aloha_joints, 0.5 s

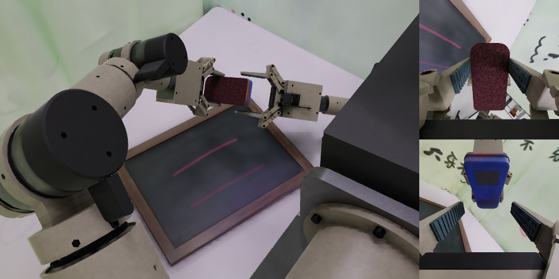R joints 92 -112 79 94 92 -34 27, 366 -102 183, 75 63 22, 38 -67 63, 75. L joints -45 106 -155 70 17 35 -75, 400 -69 198, -7 -70 -71, 38 -68 63, 55. Camera 43 396 861, 36 -44 -82, -78 -63 0
[-0.789, 1.849, -2.709, 1.218, 0.293, 0.619, -1.306, 0.73, 1.605, -1.960, 1.374, 1.640, 1.613, -0.591, 0.465, 0.99]

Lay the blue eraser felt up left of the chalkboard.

[-0.793, 1.839, -2.710, 1.233, 0.303, 0.618, -1.280, 0.19, 1.605, -1.960, 1.374, 1.640, 1.613, -0.591, 0.465, 1.00]
